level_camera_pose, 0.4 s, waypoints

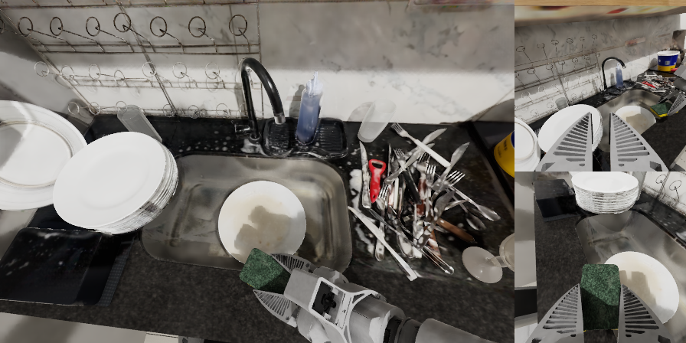R -3 481 30, -58 75 32, 47 -1 88, 65. L -397 240 -13, 52 35 78, 78 16 -60, 29. Camera 717, -5 87 50, 100 6 0
R499620257442575532547499588065 L401560247552535578578516440029

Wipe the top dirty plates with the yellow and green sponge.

R499620265451574546568500573060 L412572252568527568558537428030
